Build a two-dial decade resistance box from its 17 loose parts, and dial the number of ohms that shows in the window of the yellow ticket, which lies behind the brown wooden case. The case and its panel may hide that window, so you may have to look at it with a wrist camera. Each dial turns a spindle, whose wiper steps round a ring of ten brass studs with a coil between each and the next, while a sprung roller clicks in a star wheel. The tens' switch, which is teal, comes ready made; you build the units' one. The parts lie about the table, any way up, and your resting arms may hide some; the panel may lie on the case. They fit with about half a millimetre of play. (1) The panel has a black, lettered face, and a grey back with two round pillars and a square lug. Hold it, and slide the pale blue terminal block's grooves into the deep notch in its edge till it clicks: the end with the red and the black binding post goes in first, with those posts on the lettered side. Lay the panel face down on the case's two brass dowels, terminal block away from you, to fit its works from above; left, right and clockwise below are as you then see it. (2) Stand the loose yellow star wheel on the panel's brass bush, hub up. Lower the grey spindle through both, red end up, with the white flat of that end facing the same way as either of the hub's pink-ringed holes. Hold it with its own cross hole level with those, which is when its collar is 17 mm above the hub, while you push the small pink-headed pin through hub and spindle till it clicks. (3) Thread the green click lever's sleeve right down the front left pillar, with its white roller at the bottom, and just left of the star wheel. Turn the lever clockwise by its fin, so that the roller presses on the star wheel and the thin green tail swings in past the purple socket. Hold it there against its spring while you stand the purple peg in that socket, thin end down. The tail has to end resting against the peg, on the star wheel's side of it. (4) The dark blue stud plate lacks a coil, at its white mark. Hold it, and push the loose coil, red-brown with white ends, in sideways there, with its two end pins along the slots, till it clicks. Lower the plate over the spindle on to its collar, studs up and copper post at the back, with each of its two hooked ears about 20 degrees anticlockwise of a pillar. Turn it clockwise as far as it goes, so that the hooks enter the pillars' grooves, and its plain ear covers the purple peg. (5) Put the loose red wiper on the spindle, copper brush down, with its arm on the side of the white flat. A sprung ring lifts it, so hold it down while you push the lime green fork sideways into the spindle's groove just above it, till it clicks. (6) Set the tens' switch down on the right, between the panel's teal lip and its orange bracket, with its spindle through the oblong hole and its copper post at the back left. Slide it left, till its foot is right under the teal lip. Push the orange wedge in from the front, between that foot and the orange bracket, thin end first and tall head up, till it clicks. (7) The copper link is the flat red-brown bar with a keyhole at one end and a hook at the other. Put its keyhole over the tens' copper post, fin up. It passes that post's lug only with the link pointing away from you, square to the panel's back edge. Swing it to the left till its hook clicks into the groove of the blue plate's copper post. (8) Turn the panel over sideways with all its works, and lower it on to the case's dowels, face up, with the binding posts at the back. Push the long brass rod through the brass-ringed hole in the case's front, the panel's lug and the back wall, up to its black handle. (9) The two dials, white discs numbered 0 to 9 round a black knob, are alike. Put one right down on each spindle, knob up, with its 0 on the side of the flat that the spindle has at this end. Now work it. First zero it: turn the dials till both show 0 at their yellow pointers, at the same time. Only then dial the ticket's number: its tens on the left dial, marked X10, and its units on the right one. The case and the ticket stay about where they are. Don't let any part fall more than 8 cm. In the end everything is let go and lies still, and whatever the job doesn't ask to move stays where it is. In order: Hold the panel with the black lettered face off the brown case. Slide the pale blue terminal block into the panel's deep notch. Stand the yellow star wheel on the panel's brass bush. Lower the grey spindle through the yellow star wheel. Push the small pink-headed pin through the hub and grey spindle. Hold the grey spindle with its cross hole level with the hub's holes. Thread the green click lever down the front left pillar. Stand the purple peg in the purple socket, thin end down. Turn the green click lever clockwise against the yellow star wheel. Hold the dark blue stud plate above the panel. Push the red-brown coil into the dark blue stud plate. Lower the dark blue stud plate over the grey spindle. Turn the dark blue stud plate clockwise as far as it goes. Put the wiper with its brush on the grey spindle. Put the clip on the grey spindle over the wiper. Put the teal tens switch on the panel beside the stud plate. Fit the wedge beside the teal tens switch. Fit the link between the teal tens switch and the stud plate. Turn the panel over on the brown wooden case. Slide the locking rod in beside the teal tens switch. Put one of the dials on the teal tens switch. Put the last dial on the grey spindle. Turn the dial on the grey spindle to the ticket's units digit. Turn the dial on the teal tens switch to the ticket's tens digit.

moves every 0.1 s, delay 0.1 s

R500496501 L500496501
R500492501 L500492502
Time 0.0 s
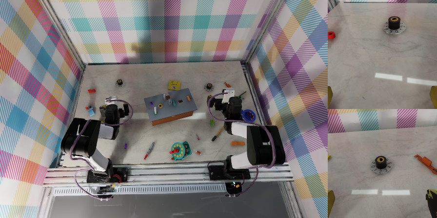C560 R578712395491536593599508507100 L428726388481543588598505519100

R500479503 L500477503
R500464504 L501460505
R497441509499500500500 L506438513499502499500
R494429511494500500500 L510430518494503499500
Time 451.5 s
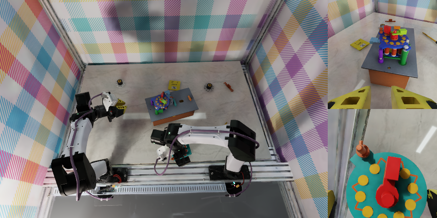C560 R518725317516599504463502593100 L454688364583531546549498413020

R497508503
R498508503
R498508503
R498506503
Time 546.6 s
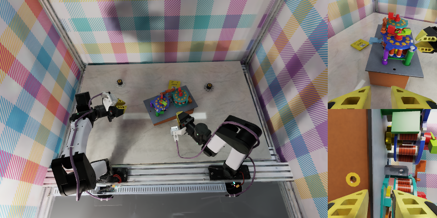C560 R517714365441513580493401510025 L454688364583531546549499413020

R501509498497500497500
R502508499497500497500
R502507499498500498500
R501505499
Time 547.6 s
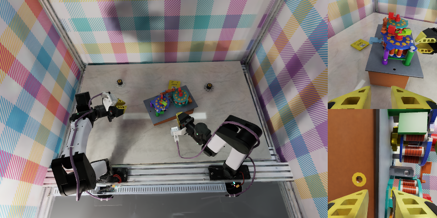C560 R517716365440516578490401513025 L454688364583531546549499413020

R492501507502495499500
R490499507503495499500
R491499506503496499500
R492499505503497500500
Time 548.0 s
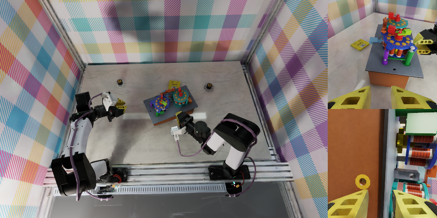C560 R516717366438517576488402512025 L454688364583531546549499413020

R494498504502498501500
R495497505
R496494504503499502500
R496495504503499501500
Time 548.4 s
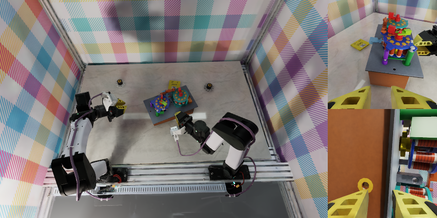C560 R515718366437518575487402512025 L454688364583531546549499413020

R497495504503500501500
R497495504503500501500
R497495503503500502500
R498495502
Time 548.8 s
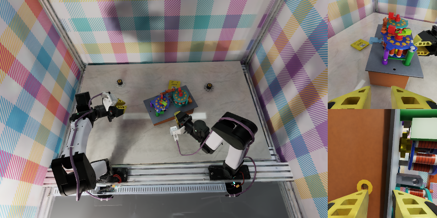C560 R515718367436518575486402512025 L454688364583531546549499413020

R499495501
R500496501
R500497501
hold
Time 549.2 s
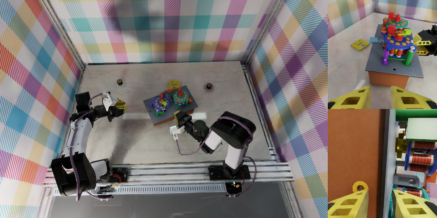C560 R514717367436515575488401510025 L454688364583531546549499413020

hold
hold
hold
R500501500499500499475
R500501500499500499475
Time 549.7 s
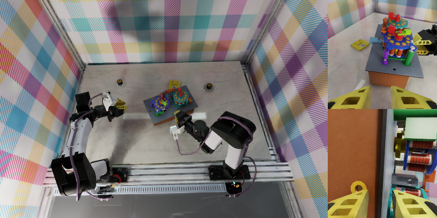C560 R514717367436515575488401509017 L454688364583531546549499413020

R500502500499500499491
R501513497496499495495
R501513497496499495495
R501513497496499495495
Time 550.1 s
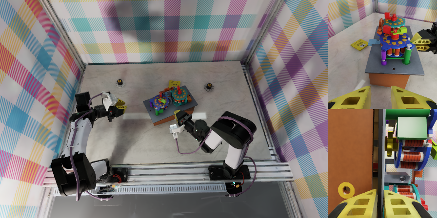C560 R514714368436510576493401507006 L454688364583531546549499413020

R501513497496499495495
R501513497497499495495
R501511497497499496495
R501511497497499496495
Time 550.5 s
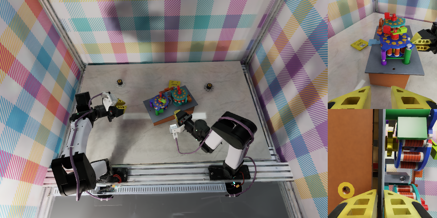C560 R514713368436510576492401507006 L454688364583531546549499413020

R501511497497499496495
R501511497498499496495
R501511497498499496495
R501511497498499496495
